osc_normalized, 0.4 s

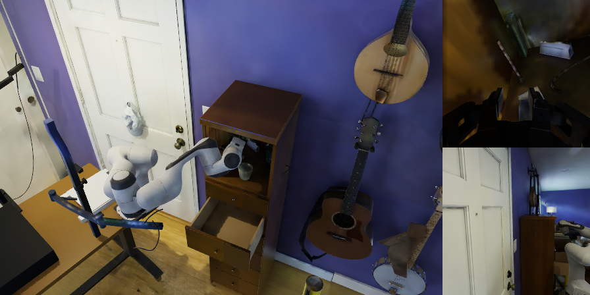R 349 375 -270, -52 66 -53, 85 38 -36, 35. Camera 1179 -681 856, -50 59 -64, 77 64 -1

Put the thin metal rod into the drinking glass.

[-0.039, 0.092, -0.017, 0.076, -0.073, 0.095, 0.17]
